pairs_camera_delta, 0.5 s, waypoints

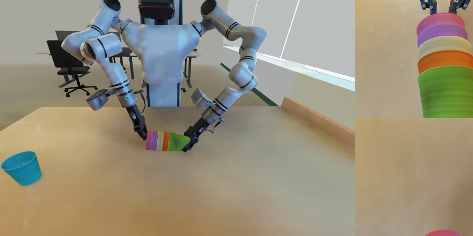R -125 64 602, 28 83 48, -6 -48 88, 23. L 31 101 633, -60 72 36, -6 -49 87, 63. Camera 424, 2 -88 -48

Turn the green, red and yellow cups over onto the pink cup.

R: position x=+1 y=+1 z=-1 rotation rx=+0.0 ry=+0.1 rz=+0.0 grip=+1 | L: rotation rx=+0.0 ry=+0.0 rz=+0.2 grip=-43
